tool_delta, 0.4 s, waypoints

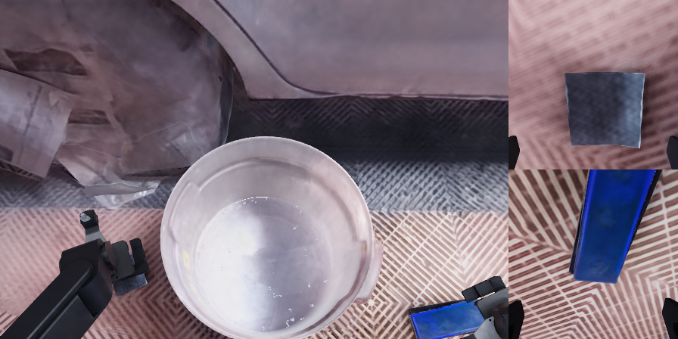R 412 782 62, 9 99 10, -39 -6 92, 95. L -280 836 166, -6 99 11, 93 1 36, 99. Camera 896, 0 91 42, 100 0 0

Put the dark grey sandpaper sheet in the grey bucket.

R500500500500500500502 L492508549499497496501
